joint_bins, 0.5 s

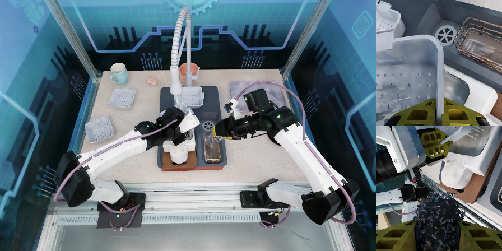R joints 25 66 70 -62 -43 29, 185 -91 275, 6 79 -61, 21 -61 -76, 31. L joints -49 79 60 -30 -5 17, 260 28 178, 51 -43 -75, -83 -49 -28, 3. Camera -166 13 940, 50 0 -86, -1 -100 -1

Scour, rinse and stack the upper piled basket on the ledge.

128 128 128 128 128 128 1 152 133 121 160 150 175 0
